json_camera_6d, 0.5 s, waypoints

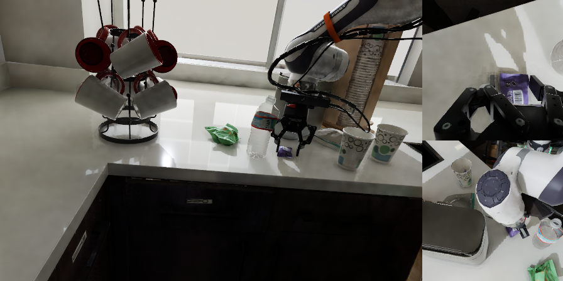R 240 36 869, -19 98 6, -96 -20 21, 58. Camera 385, 11 -90 -41
{"arm": {"position": [0.240, 0.036, 0.869], "rotation": [-0.219, 0.019, -0.975, -0.957, -0.201, 0.211], "gripper": 0.058}}

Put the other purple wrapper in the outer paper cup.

{"arm": {"position": [0.235, 0.043, 0.874], "rotation": [-0.226, 0.040, -0.973, -0.954, -0.211, 0.213], "gripper": 0.058}}
